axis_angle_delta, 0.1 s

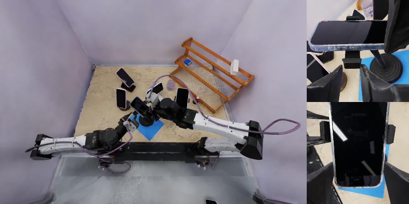R 177 43 213, 42 78 -46, 85 -52 -10, 76. L 159 122 212, 82 -56 -11, -55 -70 -46, 26. Camera -108 12 855, 48 0 -88, 0 -100 1

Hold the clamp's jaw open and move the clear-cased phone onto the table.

right position: 0.9 -1.3 0.6; rotation: 0.54 0.83 0.16 8.6; gripper: 3.5
left position: 0.0 0.0 0.1; rotation: 0.33 -0.49 -0.80 0.8; gripper: 0.0
